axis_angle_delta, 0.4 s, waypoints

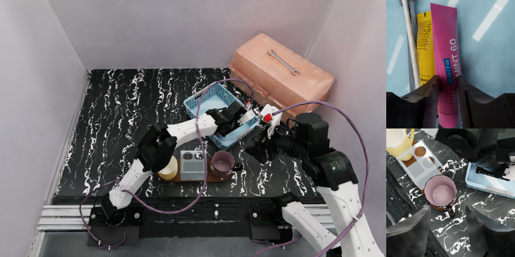R 163 -169 287, 52 70 -48, 80 -60 -2, 45. L 373 -122 47, 55 -28 -78, -78 -50 -37, 23. Camera -170 15 943, 51 0 -86, 0 -100 0

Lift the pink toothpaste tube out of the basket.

right position: 0.0 0.0 0.0; gripper: 4.6
left position: 1.1 -1.4 5.0; rotation: -0.76 -0.59 -0.26 6.1; gripper: 0.0
